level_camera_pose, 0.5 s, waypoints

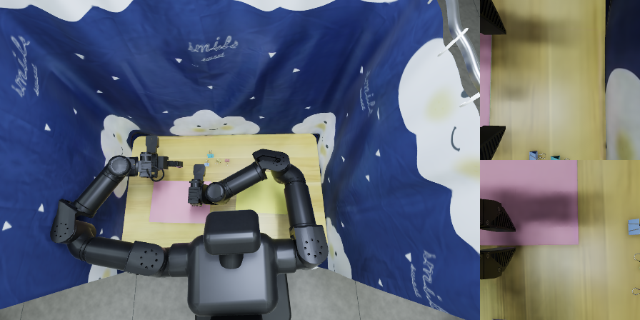R -176 1214 173, 0 100 1, 100 0 -2, 22. L -359 1151 329, 0 98 21, 100 0 -1, 108. Camera 1273, -1 96 29, 100 1 0
R456804293500600501600500498022 L410788332500598521600500499108

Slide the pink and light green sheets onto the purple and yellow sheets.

R456813293500600501600500499022
